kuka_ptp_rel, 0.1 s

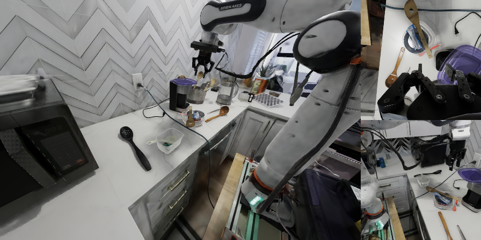R joints -16 -5 -8 -94 3 96 58, 516 -217 339, 12 0 -99, 98 14 12, 54. Camera 160 493 480, 48 -70 -53, -80 -59 6

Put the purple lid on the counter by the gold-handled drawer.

PTP_REL {A1 0.06, A2 1.47, A3 0.00, A4 1.99, A5 -0.03, A6 -0.23, A7 2.46}
GRIP(49.9)
